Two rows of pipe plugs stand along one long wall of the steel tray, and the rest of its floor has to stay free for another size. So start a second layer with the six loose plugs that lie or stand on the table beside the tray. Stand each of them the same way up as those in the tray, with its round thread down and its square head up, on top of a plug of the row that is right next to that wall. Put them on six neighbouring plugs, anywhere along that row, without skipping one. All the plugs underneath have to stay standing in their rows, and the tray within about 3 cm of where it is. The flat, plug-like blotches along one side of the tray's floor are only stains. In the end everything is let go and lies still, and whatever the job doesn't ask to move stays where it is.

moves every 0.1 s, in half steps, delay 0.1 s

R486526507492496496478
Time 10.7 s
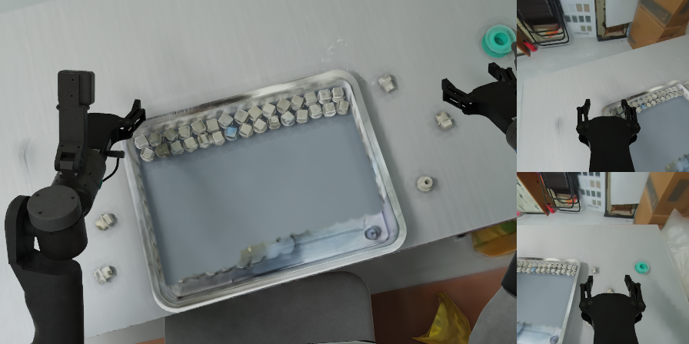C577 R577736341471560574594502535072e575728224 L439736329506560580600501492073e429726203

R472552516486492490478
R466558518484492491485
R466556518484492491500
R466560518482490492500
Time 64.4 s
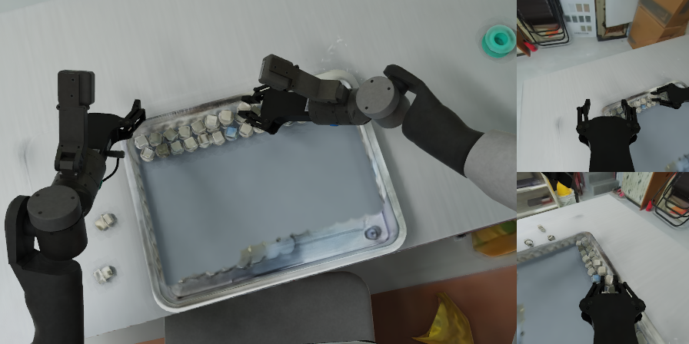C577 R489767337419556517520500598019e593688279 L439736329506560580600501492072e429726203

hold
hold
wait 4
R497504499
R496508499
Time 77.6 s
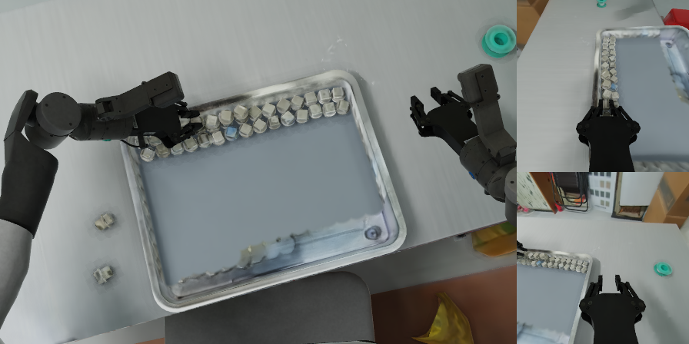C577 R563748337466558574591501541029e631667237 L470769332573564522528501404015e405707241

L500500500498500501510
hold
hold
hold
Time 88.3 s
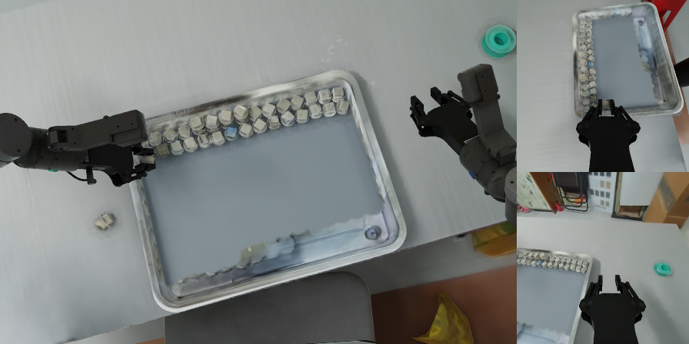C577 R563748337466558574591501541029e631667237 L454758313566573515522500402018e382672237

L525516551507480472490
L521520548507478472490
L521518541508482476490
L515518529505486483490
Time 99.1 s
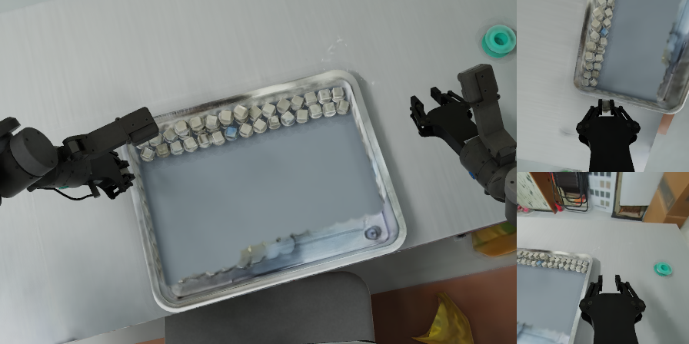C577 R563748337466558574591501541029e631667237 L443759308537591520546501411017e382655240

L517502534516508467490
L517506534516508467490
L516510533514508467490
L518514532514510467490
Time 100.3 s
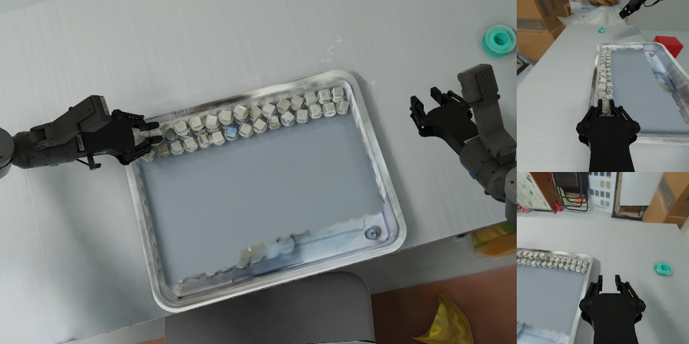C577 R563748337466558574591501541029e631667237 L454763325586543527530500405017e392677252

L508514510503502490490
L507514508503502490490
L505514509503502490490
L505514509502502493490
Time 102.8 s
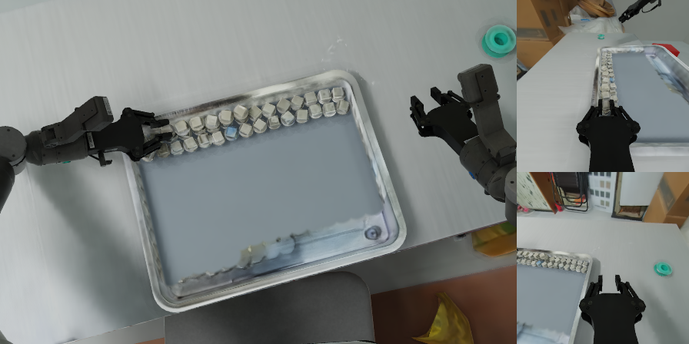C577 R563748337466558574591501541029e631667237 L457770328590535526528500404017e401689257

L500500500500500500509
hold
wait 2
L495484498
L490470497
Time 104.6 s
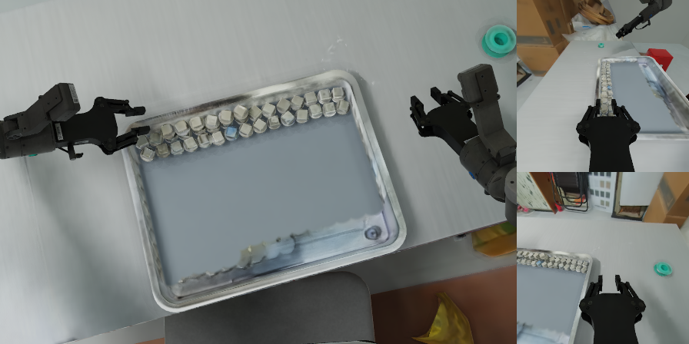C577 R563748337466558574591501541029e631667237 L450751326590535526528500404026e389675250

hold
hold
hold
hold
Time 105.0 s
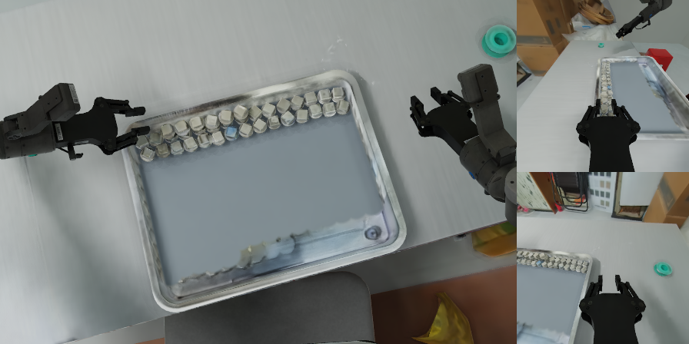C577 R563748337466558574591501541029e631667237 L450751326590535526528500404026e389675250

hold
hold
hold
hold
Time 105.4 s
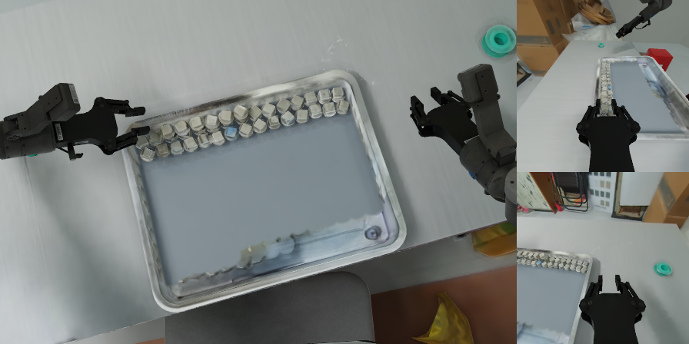C577 R563748337466558574591501541029e631667237 L450751326590535526528500404026e389675250

done
